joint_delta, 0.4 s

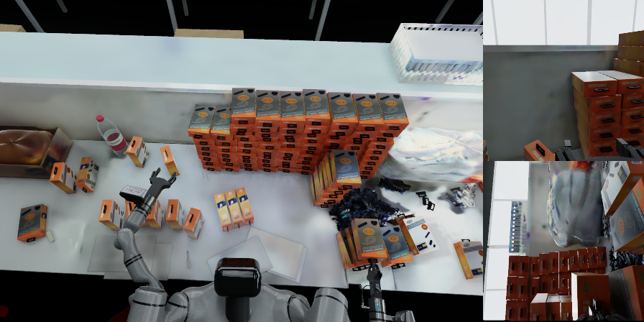R joints -34 101 -83 -36 -7 -81 128, 185 -523 201, 99 -15 -7, -7 1 -100, 2. L joints -12 -119 48 86 110 56 -122, 518 324 289, 93 -25 -26, -26 -96 0, 66. Camera -21 -10 1352, 49 1 -87, 2 -100 0

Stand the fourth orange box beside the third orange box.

R461531486410461524397498
